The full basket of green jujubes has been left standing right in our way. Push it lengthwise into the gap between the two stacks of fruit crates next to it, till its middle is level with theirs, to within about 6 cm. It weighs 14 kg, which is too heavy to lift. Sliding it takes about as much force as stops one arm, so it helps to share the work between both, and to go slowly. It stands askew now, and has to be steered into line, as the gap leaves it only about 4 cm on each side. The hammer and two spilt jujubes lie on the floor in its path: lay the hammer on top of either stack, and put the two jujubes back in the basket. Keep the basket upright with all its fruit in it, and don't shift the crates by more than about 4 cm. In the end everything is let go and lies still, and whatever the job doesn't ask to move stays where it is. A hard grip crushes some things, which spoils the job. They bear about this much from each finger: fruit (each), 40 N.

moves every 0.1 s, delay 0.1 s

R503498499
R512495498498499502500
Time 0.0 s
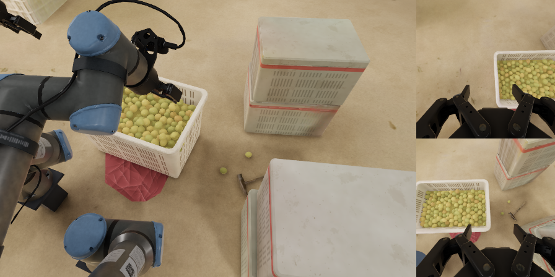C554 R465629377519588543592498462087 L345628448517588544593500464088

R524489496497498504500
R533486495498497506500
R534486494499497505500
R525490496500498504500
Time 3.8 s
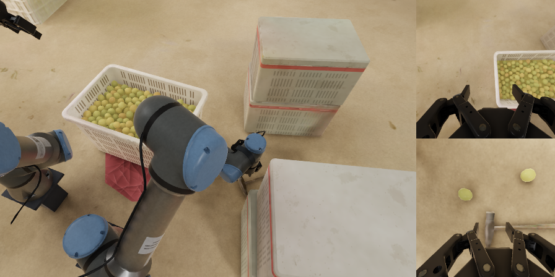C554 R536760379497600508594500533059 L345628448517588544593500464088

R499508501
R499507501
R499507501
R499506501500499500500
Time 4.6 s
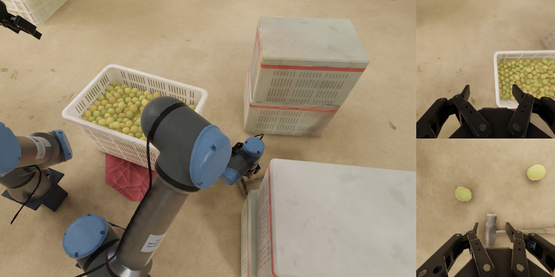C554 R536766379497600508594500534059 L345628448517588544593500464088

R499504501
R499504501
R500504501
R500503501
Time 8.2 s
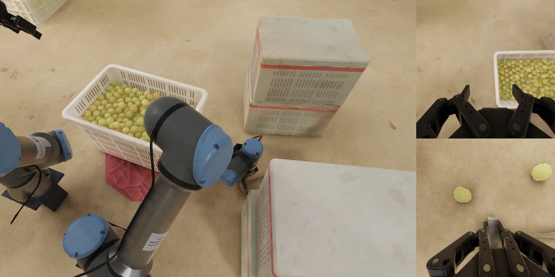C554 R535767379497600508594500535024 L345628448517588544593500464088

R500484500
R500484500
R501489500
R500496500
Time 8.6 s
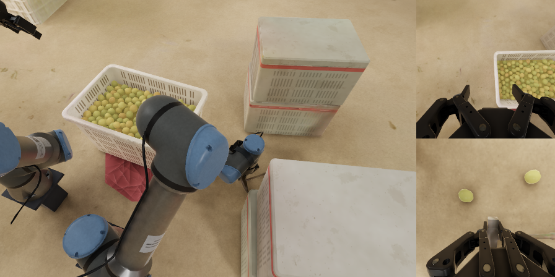C554 R535762379497600508594500535024 L345628448517588544593500464088

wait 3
R503497501
R509488504
R518473509500502500490
R527455514501503499490
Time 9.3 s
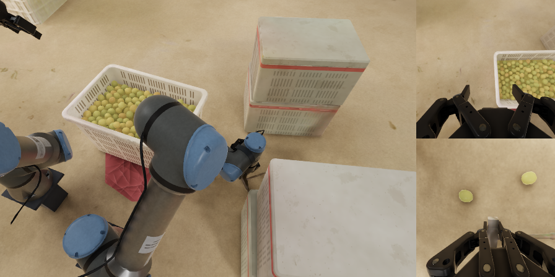C554 R536760380497600508594500535024 L345628448517588544593500464088

R533440515501504499490
R536425514501504499490
R537412511501504499490
R535399507501505499490
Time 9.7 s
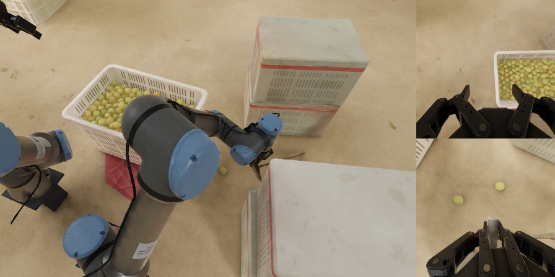C554 R548736386498600509595499530024 L345628448517588544593500464088

R530390501501505499490
R523383494501505499490
R516380487501505499490
R508381481501505499490
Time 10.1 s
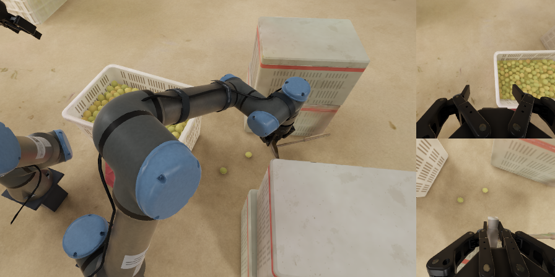C554 R558702386499600510597498525024 L345628448517588544593500464088

R500387476501505500490
R493396472501504499490
R489409471501504499490
R487425474501503499490
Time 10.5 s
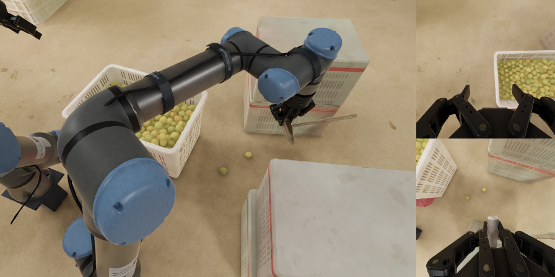C554 R559660379500599511598498520024 L345628448517588544593500464088

R488444479
R492466487
R497485493
R500495498
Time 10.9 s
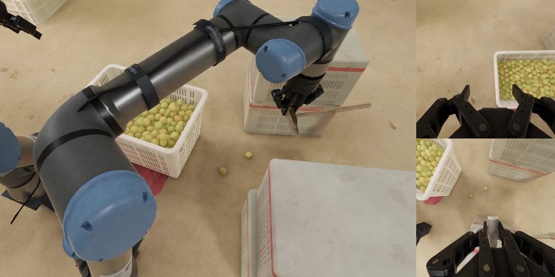C554 R555638371501599512598497517024 L345628448517588544593500464088

hold
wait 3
R505500483500503500490
R515503442499509501490
R523506392498516502490
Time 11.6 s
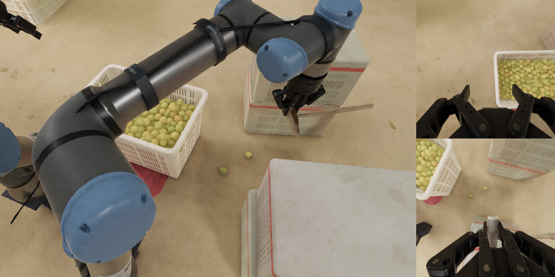C554 R556637366502599512599497515024 L345628448517588544593500464088

R521509362498519502490
R510508367498518502490
R501506405499513502490
R499503456499506501490
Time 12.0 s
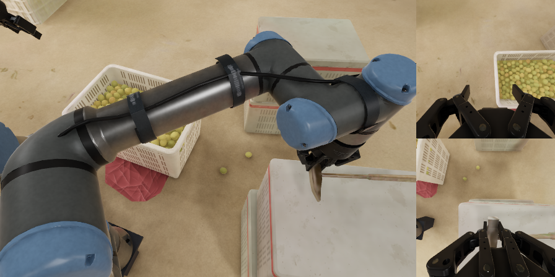C554 R563639322501600509600499493024 L345628448517588544593500464088

R499502490
hold
hold
hold
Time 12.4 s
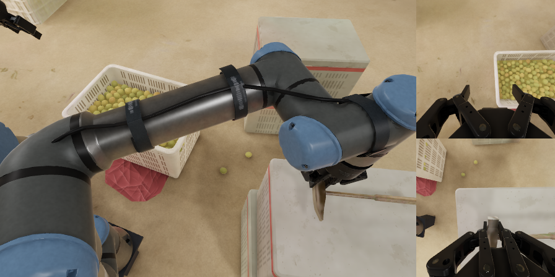C554 R562639315501600509599500490024 L345628448517588544593500464088

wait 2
R500504500
R500507500
R500509500
R500507500
R500507500
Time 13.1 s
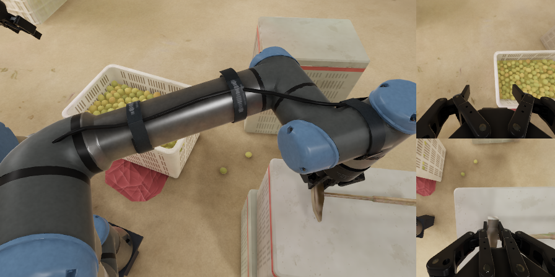C554 R562642315501600509599500490024 L345628448517588544593500464088

R500506500
R500505500
R500504500
R500504500
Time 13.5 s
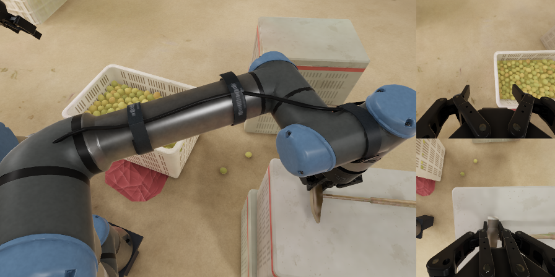C554 R562644315501600509599500490024 L345628448517588544593500464088

R500504500
R500504500
R500503500
R500503500
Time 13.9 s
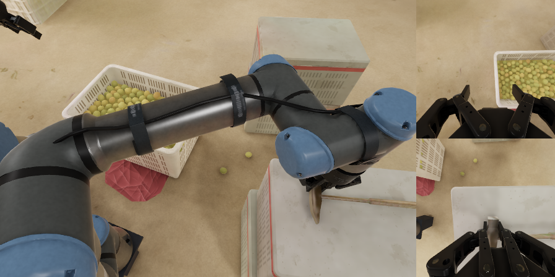C554 R563646315501600509599500490024 L345628448517588544593500464088

R500503500
R500503499
R500502499
R500502500
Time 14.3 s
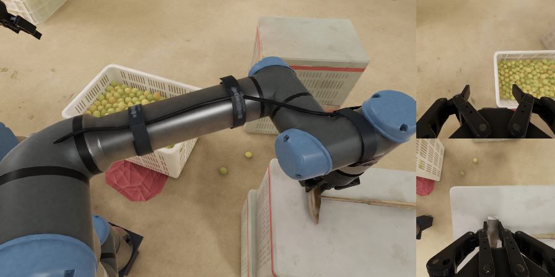C554 R563647315501600509599500490024 L345628448517588544593500464088

R500503500
R500503500
R500503499
R500502500
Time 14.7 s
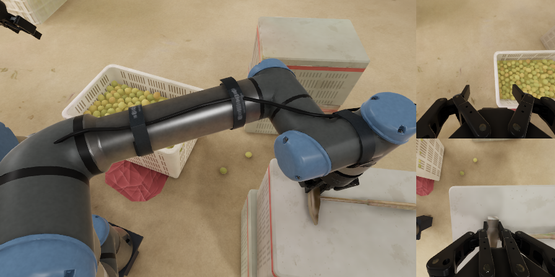C554 R563648315501600509599500490024 L345628448517588544593500464088

R500502500
R500501500
hold
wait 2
R500500500500500500526
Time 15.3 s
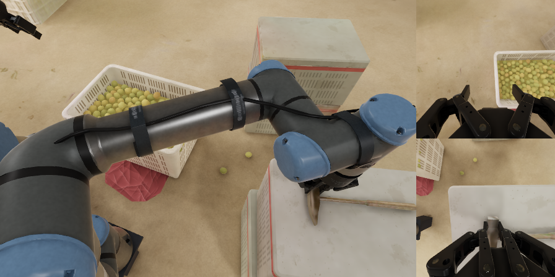C554 R563648315501600509599500490024 L345628448517588544593500464088

R500499500500500500526
R500498500500500500526
R500498500500500500518
R500492500500500500506
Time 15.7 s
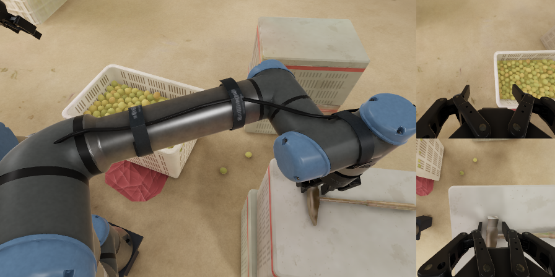C554 R563648315501600509599500490047 L345628448517588544593500464088

R500487500
R500483500
R500484500
R500484500
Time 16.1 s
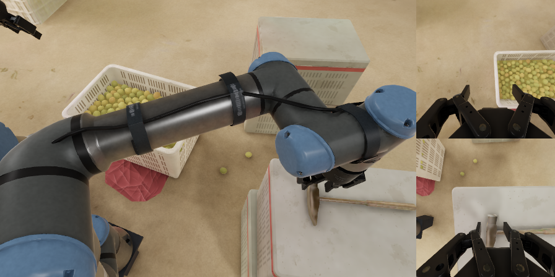C554 R562643315502600509599499490050 L345628448517588544593500464088

R500485500
R500486500
R501492500
R501497500
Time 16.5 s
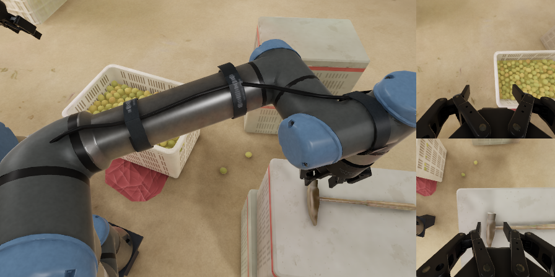C554 R562637315502600509599499490050 L345628448517588544593500464088

hold
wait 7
R498500522501492500500
R491500572501473498500
R481499616502456496500
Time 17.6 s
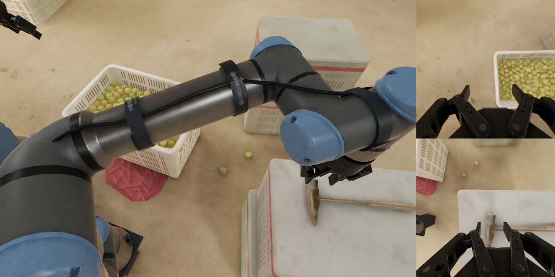C554 R562637316501600509600500491050 L345628448517588544593500464088

R478499607502459496500
R486500556502478498500
R495500515501494499500
hold
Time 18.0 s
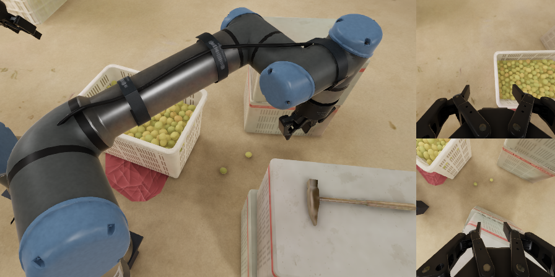C554 R555637350500599512593495537050 L345628448517588544593500464088

hold
hold
hold
R503508506500498500500
R512531525499491500500
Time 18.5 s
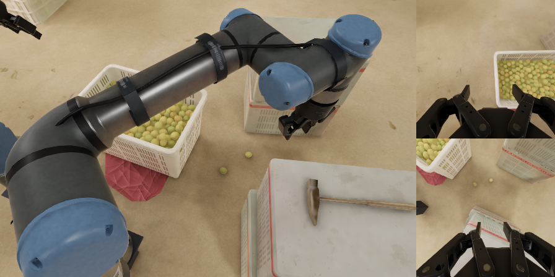C554 R555637350501599512593495537050 L345628448517588544593500464088

R522566550498481500500
R526601573497472500500
R521629587497465501500
R511589558498476501500
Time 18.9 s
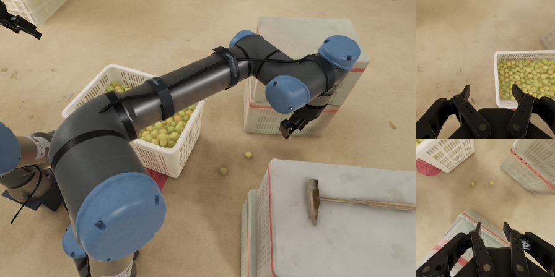C554 R562662370499600510580495559050 L345628448517588544593500464088

R501601559498474501500
R491620564499470501500
R490606556498473501500
R481601546499474501500
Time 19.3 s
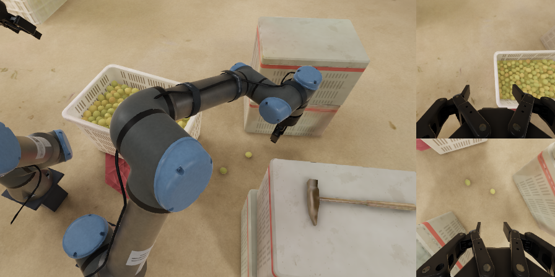C554 R562703394495600506553498584050 L345628448517588544593500464088

R473608543499473501500
R475594537499477501500
R475578525498481501500
R475567519499483501500
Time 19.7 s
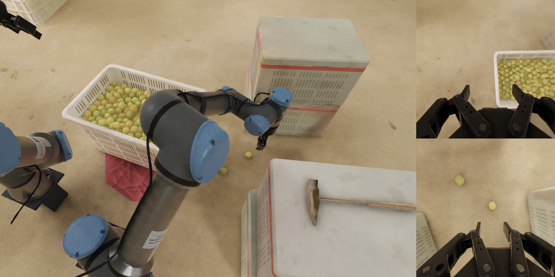C554 R554737408492600503527499596050 L345628448517588544593500464088

R474567518499483501500
R488529506500492500500
R496508501
R499502500
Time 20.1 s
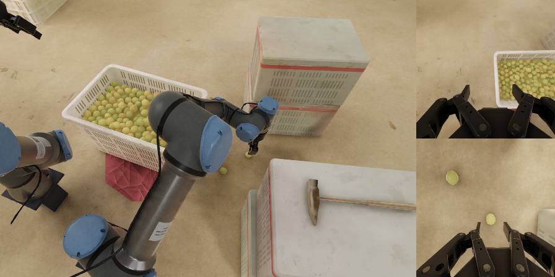C554 R547754412492600501511500599050 L345628448517588544593500464088

hold
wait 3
R500506500500500501505
R500511500500500501505
R500514500500500500505
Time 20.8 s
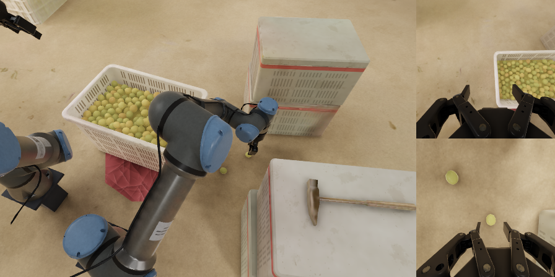C554 R547756413491600501510500599052 L345628448517588544593500464088

R501512499
R500511499
R499511499
R499509500
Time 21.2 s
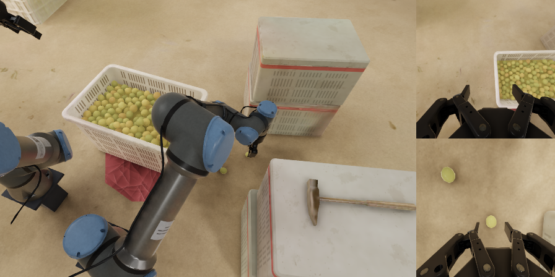C554 R547760413492600501510500599055 L345628448517588544593500464088

R500508500
R500507500
R500507500
R500506500
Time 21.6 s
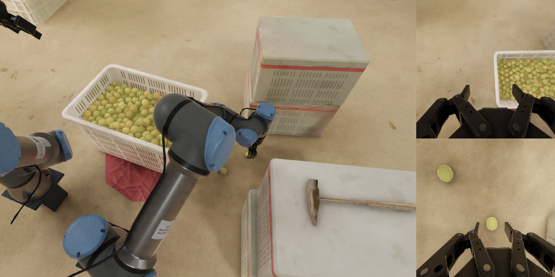C554 R547762413491600501510500599055 L345628448517588544593500464088

R500506500
R500506500
R500505500
R500504500
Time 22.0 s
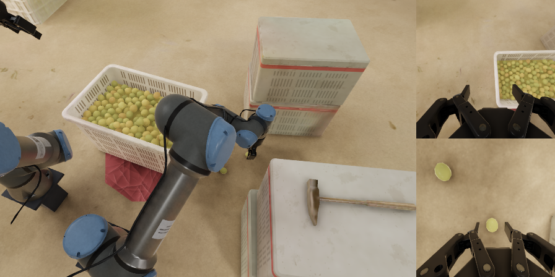C554 R547765412491600501510500599055 L345628448517588544593500464088

R500503500
R500504500
R500504500
R500503500
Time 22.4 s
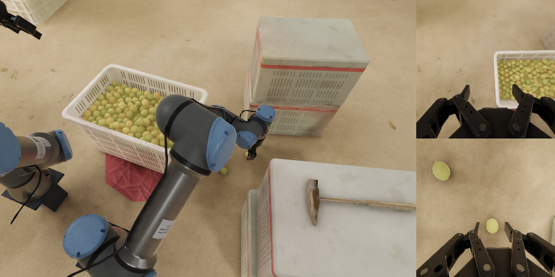C554 R547766412492600501510500599055 L345628448517588544593500464088

R501503500
R501503500
R500503500
R500502500
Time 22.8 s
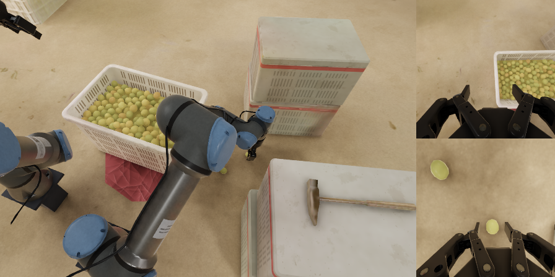C554 R547767413491600501510500599055 L345628448517588544593500464088

R500503500
R500504500
R500504500
R500502500
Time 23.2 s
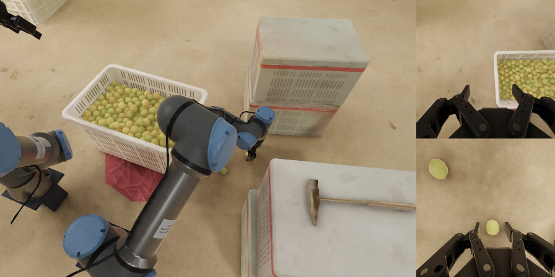C554 R547768412492600501510500599055 L345628448517588544593500464088

R500501500
hold
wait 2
R500501500500500500460
R500501500500500500460
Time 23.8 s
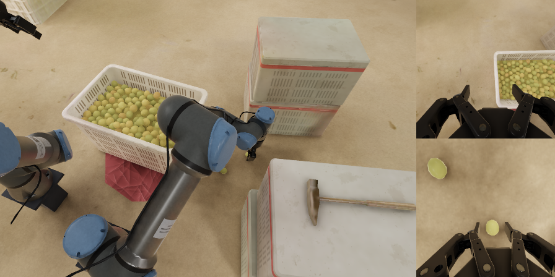C554 R547768413492600501510500599054 L345628448517588544593500464088

R500501500500500500460
R500500500500500500476
R500500500500500500488
R500500500500500500488
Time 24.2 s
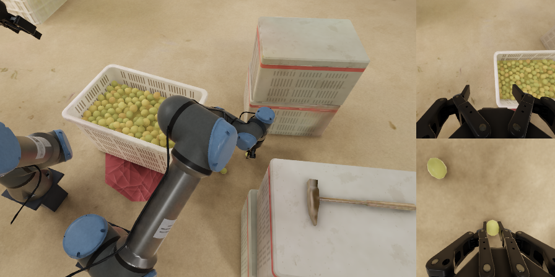C554 R547768413492600501510500599025 L345628448517588544593500464088

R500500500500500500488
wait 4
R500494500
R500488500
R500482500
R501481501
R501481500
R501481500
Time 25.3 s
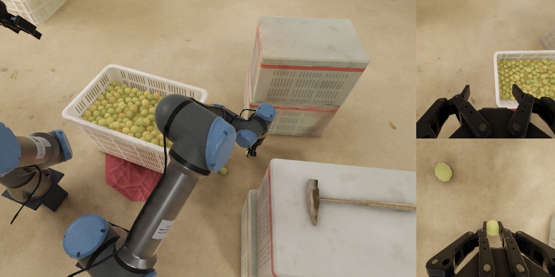C554 R547764412491600501510500599026 L345628448517588544593500464088

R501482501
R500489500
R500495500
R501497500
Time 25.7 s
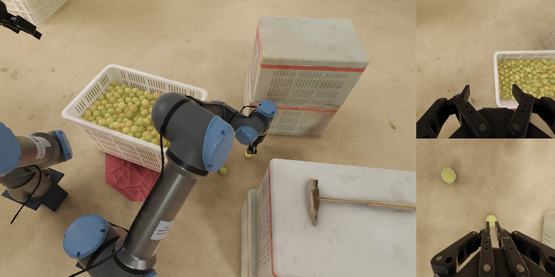C554 R547759412491600501510500599014 L345628448517588544593500464088

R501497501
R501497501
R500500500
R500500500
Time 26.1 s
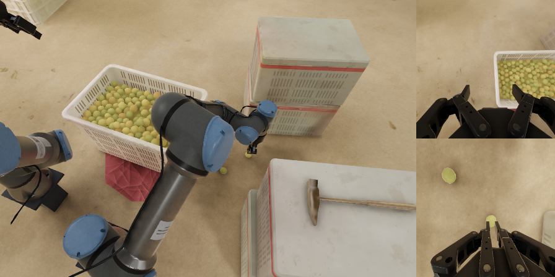C554 R547759412491600501510500599013 L345628448517588544593500464088

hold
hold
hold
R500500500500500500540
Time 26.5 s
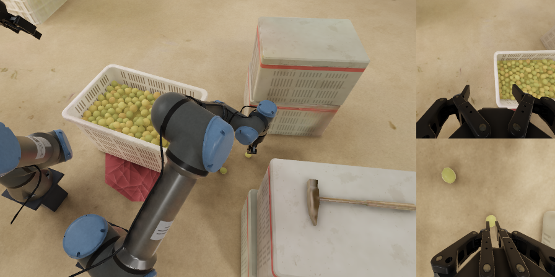C554 R547759413492600501510500599013 L345628448517588544593500464088

R500500500500500500540
R500500500500500500540
R500500500500500500528
R500500500500500500516
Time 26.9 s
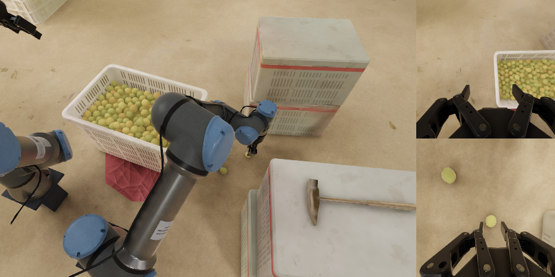C554 R547759413492600501510500599045 L345628448517588544593500464088

hold
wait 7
R500504500
R500508500500499499500
R500511500
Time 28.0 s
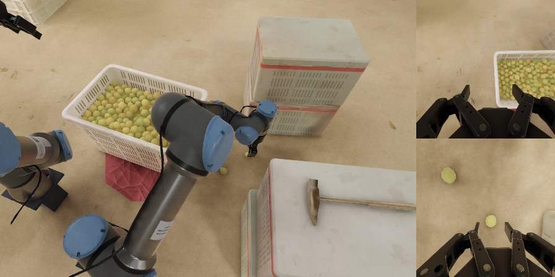C554 R547759413492600501510500599055 L345628448517588544593500464088

R499512499
R499511499499499499500
R499510499
R499510500
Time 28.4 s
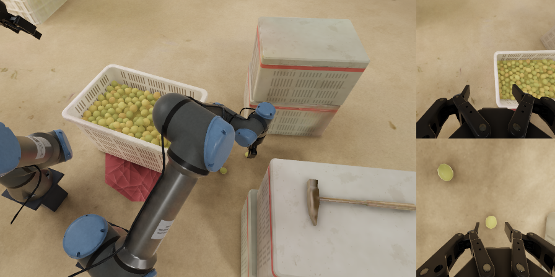C554 R547762413493600501509500600055 L345628448517588544593500464088

R499509500
R499508500
R499507500500499499500
R499507500
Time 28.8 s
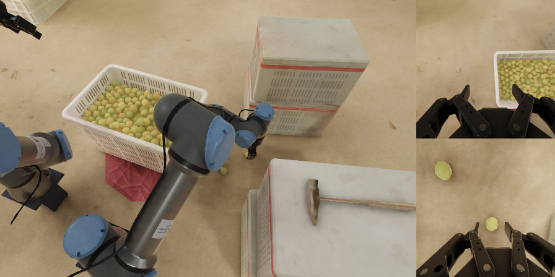C554 R547764413494600501509500600055 L345628448517588544593500464088

R499507499
R499506499
R500506500
R500506500
